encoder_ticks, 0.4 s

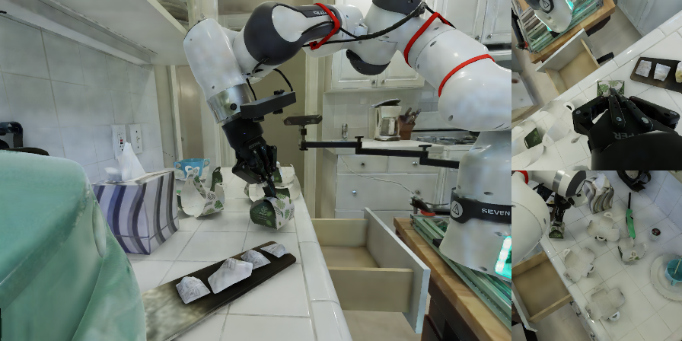R joints -69 51 86 -118 -42 92 71, 456 47 297, -39 -1 -92, 51 83 -22, 3. Camera 428 550 450, 11 -97 -21, -99 -11 -2
1262,2625,3028,708,1575,3097,2861,3

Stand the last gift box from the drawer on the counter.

1275,2622,3010,711,1551,3110,2865,0
